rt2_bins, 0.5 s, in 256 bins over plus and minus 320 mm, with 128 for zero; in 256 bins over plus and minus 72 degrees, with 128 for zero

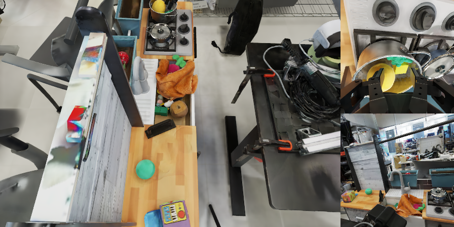R 672 -443 214, 40 30 -86, -23 95 23, 47. Camera 600 450 886, 3 -44 -90, -100 -7 0

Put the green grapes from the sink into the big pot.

0 127 128 137 128 129 128 115
